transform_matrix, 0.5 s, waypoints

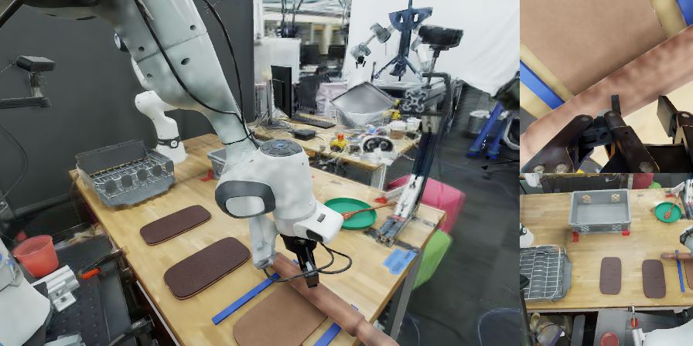R 550 -223 67, 21 -4 -98, 49 87 7, 41. Camera 219 -526 546, 51 75 -43, 81 -58 -5
matrix: -0.844 0.493 0.213 0.550 0.496 0.867 -0.039 -0.223 -0.204 0.072 -0.976 0.067; gripper: 0.041

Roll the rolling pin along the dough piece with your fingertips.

matrix: -0.840 0.499 0.214 0.592 0.504 0.863 -0.037 -0.223 -0.203 0.077 -0.976 0.055; gripper: 0.042
